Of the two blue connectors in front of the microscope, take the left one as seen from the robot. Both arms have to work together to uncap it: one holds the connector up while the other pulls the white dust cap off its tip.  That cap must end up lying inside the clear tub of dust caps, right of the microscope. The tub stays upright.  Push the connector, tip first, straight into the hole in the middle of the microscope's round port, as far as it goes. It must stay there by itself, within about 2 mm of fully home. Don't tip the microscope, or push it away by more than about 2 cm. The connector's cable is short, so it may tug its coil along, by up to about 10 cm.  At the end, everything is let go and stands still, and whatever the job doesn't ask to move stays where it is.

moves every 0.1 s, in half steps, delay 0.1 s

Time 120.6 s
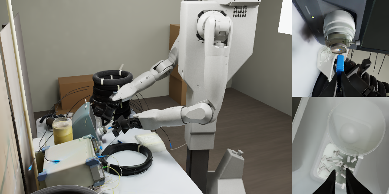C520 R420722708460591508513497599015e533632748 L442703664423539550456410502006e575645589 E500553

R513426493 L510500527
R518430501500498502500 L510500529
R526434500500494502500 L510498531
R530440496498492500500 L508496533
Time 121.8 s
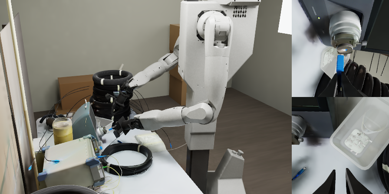C520 R440695697449585487479502598015e547624774 L444705665422541548455411503006e576646591 E500553

R542490497497476512500 L500488522504506500496
R539492491497478508500 L501490520502506500496
R526498494500488504500 L501490520502506500496
R520500495500490504500 L501490520502506500496
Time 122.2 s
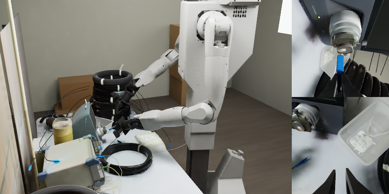C520 R446693697445580477464501593015e550618783 L443705665423541549454411502006e576646590 E500553

R519498491498490504500 L501490518502506500496
R523498490498488504500 L499490516
R520500497500490504500 L499490516
R518500497500492502500 L499490516
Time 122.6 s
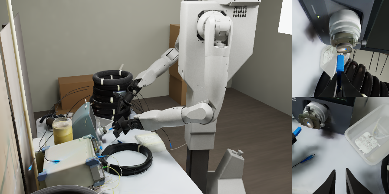C520 R449692695444578473458501591015e551617785 L443705665423540550455411502006e576646590 E500553

R518500495498492502500 L499490514
R519498493498490504500 L499492512
R516500497500494502500 L499492514
R510502501 L499492514
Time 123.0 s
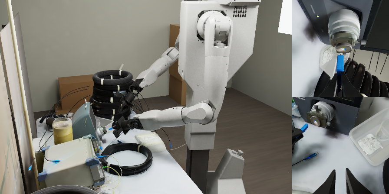C520 R452691694444577469453501588015e552615787 L443705665423540550455411502006e576646590 E500553

R506502500 L499492514
R504502498 L499492512
R504502498 L499494512
L499494514
L499494512
L499494512
L499494514
L499494512
L499494512
L499494512
L499494514
L499494514
L499492520
L496488528
L496486532
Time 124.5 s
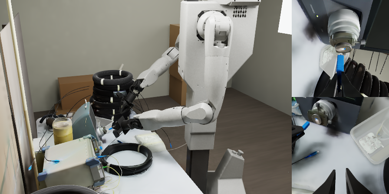C520 R453692694444577469452501588015e552615787 L443705665424541550454411502006e576646590 E500553

L496484532
L496484528
L497484520504504502496
L497486516504504502496
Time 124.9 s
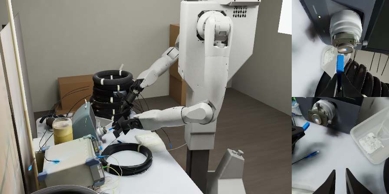C520 R453692694444577469452501588015e552615787 L443705665424542549454411503006e576646590 E500553

L497486514504504502496
L499488514
L499488514
L499490514
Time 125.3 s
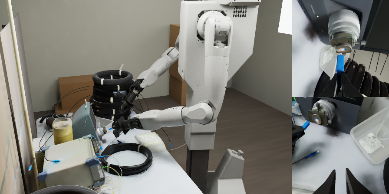C520 R453692694444577469452501588015e552615787 L443704665423541550454411502006e576646590 E500553

L499492514
L499492514
L499492514
L501492514
L499492514
L499492514
L499492514
L499492514
L499492514
L499492514
L499490522
L498488530
L496486536
L496486536
L498486528504506502496
L498486522504506502496
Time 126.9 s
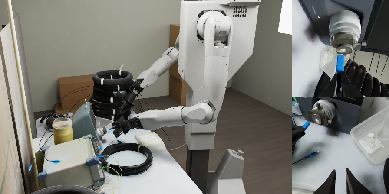C520 R453692694444577469452501588015e552615787 L443705665423541549454411502006e575646591 E500553

L503488518504506502496
L511498511502506500496
L511500513502506500496
L511500513502506500496
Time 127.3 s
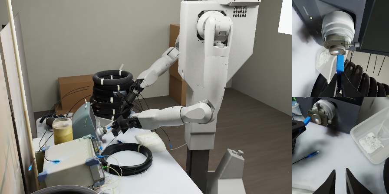C520 R453692694444577469452501588015e552615787 L441703665422539549455411501006e574646591 E500553

L511500513502506498496
L511500515502506498496
L511502515
L511502515
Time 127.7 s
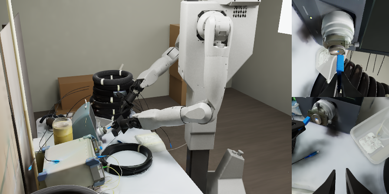C520 R453692694444577469452501588015e552615787 L441703665422539550455410501006e574646591 E500553

L511502515
L511502515
L511500515
L511500515
L511502515
L511500515
L511502515
L511500515
L513500517
L517500521
L518498525
L518496529
L520496531500506500496
L522496536502506500496
L523496540502508498496
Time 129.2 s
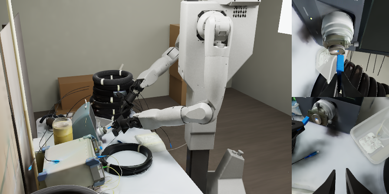C520 R453692694444577469452501588015e552615787 L441702665422539548456410502006e575646591 E500553

L523494542502508498496
L519492539504508498496
L516492537504506498496
L516494535504506498496
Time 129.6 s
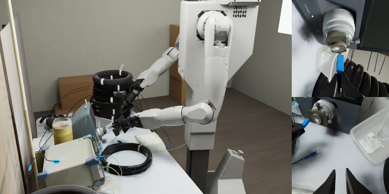C520 R453692694444577469452501588015e552615787 L443702665422540548456410503006e576646591 E500553

L516494535504506498496
L516494535504508498496
L516496535504508498496
L516496535504506498496
L516496535504506498496
L516496535504508498496
L516496535504508498496
L516496535504508498496
L516494533504506498496
L516494533504506498496
L517502519504508498496
L520510501504508498496
L523516492504506498496
L521520483
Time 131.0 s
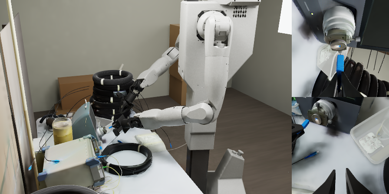C520 R453692694444577469452501588015e552615787 L444703666423539551456410502006e576646590 E500553

L517520479
L509514485
L505514482
L503514478
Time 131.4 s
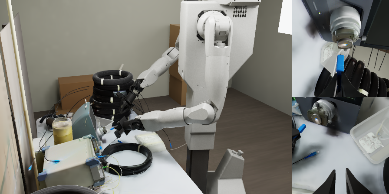C520 R453692694444577469453501588015e553615787 L446704664424538552456410501006e578646588 E500553

L504516474
L504518470
L502518468
L500516468
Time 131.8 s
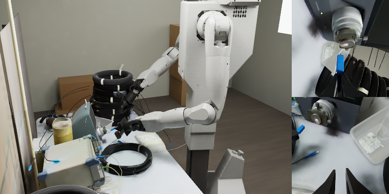C520 R453692694444577469453501588015e553615787 L447705663424538553456410501006e578645587 E500553

L498514470
L498512474
L496512476
L495512478
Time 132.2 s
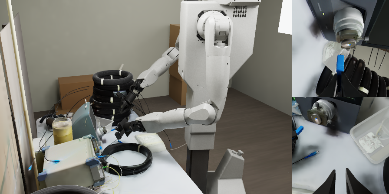C520 R453692694444577469453501588015e553615787 L448706663425538554456410501006e579645587 E500553

L495508482
L497504488
L497502492
L498502496
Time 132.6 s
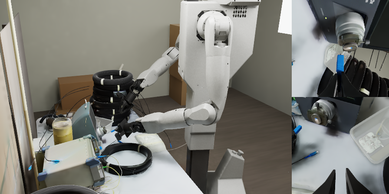C520 R453692694444577469453501588015e553615787 L447707661424538553455411501006e578645586 E500553

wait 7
L500500496488506497496
L499500492476512496496
L495496488470516498496
L489490485470516498496
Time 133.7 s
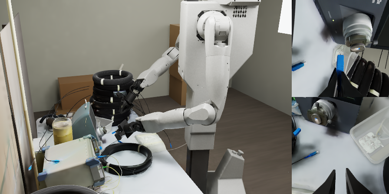C520 R453692695444577469453501588015e553615787 L449709659429547552452413513006e577644583 E500553

L491492487470516498496
L493492488470516498496
L493494488470516498496
L493494489470516498496
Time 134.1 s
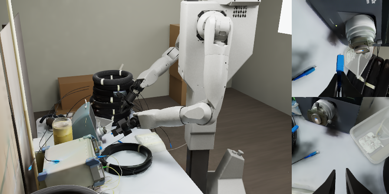C520 R453692695444577469453501588015e553615787 L448709657436560548453420537006e572642578 E500553

L493492489470516498496
L493492491470516496496
L494492496484510499496
L492492499496504502496
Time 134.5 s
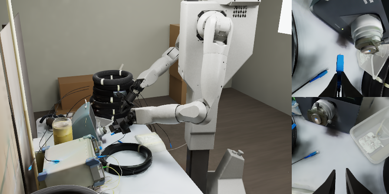C520 R453692695444577469453501588015e553615787 L447709655443571541455431557006e566640575 E500553

L498496502
hold
hold
L501490520
L500482538
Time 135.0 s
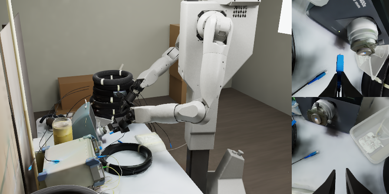C520 R453692695444577469453501588015e553615787 L446708654442571540456431558006e565640574 E500553

L497476550
L496472558
L493476542
L494482530
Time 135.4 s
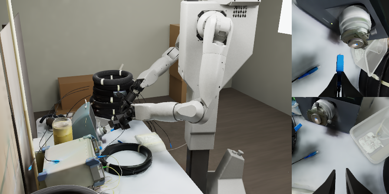C520 R453692695444577469453501588015e553615787 L447705662443571541456432558006e564641578 E500553

L496486524
L496488524
L499488522
L497488522
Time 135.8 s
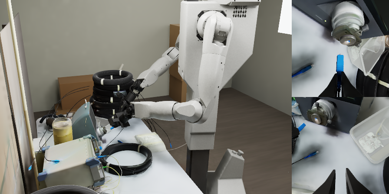C520 R453692695444577469453501588015e553615787 L446703665443571540456432558006e563641580 E500553

L495490520
L495492518
L491496513
L487502509
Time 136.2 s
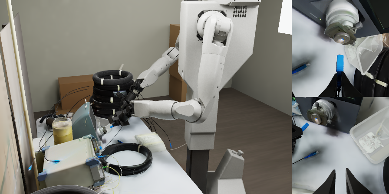C520 R453692695444577469453501588015e553615787 L445702667443571540456432558006e562641581 E500553

L490502507
L493498508
L499496508
L499496508
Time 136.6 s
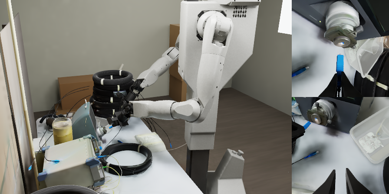C520 R453692695444577469453501588015e553615787 L444703667443572540456432558006e561641582 E500553

L499496508
L500498504
hold
hold
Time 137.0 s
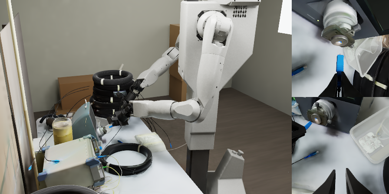C520 R453692695444577469453501588015e553615787 L444703667442571540456432558006e560641582 E500553

hold
L496504500
L492508501
L490508501
L492504499
L496500500
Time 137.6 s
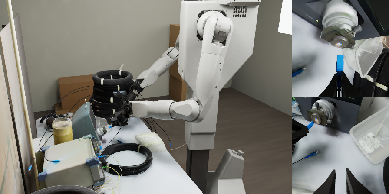C520 R453692695444577469453501588015e553615787 L443704668443571541456431558006e560641583 E500553

hold
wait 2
L496504496
L492506493
L494504496
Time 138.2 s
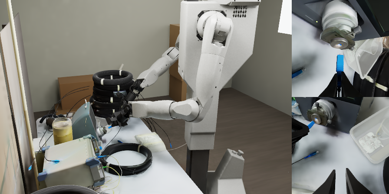C520 R453692695444577469453501588015e553615787 L442704668443571541456431558006e559641583 E500553

hold
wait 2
L496502498
L494502498
L492502497
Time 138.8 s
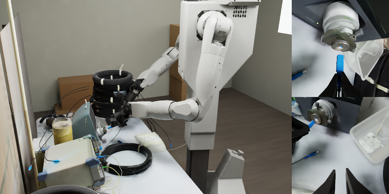C520 R453692695444577469453501588015e553615787 L442705667443571541456431558006e559641583 E500553

L494502500
L496502500
hold
hold
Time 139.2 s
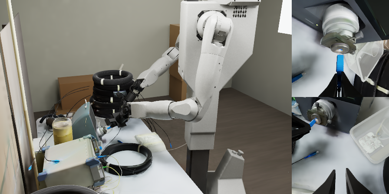C520 R453692695444577469453501588015e553615787 L441705667442571541456431558006e558641584 E500553

hold
L496502500
L494504500
L492506497
L490506497
L490506497
L490506497
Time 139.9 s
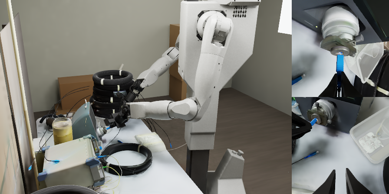C520 R453692695444577469453501588015e553615787 L439706667443571541456431558006e557641584 E500553

L494504500
L494504498
L496504500
L496504500
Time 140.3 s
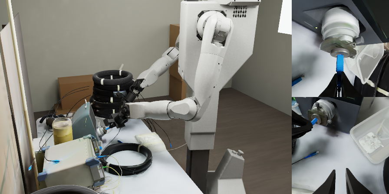C520 R453692694444577469453501588015e553615787 L439706667443571541456431558006e556641584 E500553

L496504500
L496504498
L494504498
L496504500
L496504500
L496504498
L496504498
L496504498
L496504500
L496504498500498500514
L496504500500498500514
L496504500500498500512
L494498502
L492498501
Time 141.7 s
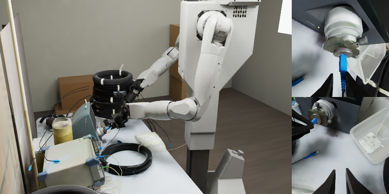C520 R453692694444577469453501588015e553615787 L439707667444572541456432558017e557641584 E500553

L492498501
L492498499
L494498500
L494498500
L492498499
L492498499
L494498500
L494498500
L492498499
L492498499
L494498500
L494498500
L492498499
L492498499
L494498500
L513472489
L532448476
L538426470
L536430464
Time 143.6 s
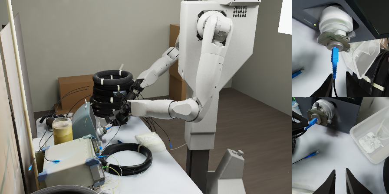C520 R453692695444577469453501588015e553615787 L442699666443571541456431558018e559641581 E500553

L532428466
L530422472
L519454481
L509486489
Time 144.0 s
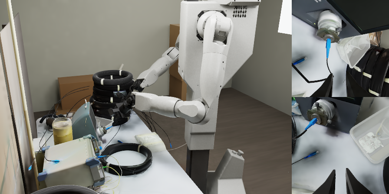C520 R453692695444577469453501588015e553615787 L448685661442570541457431558018e564639573 E500553

L503506492
L502506494
L502504494
L502502496
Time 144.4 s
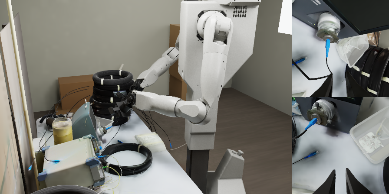C520 R453692695444577469453501588015e553615787 L448684660442570541457431558018e565639571 E500553

hold
hold
hold
hold
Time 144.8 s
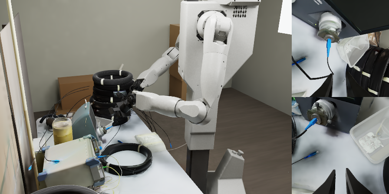C520 R453692695444577469453501588015e553615787 L448684660442571541456431558018e565639571 E500553

hold
hold
hold
hold
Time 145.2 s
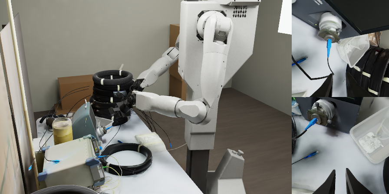C520 R453692695444577469453501588015e553615787 L448684660442571541456431558018e565639571 E500553

hold
hold
hold
hold
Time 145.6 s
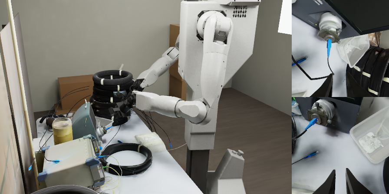C520 R453692695444577469453501588015e553615787 L448684660442571541456431558018e565639571 E500553

done
